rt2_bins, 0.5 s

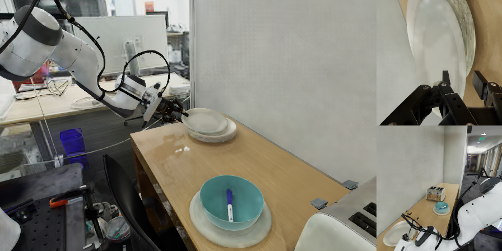R 672 421 62, 75 -38 -53, -43 33 -84, 38. Camera 266 -456 514, 39 80 -46, 90 -44 -1

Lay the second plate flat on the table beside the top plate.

0 128 128 128 128 128 128 145
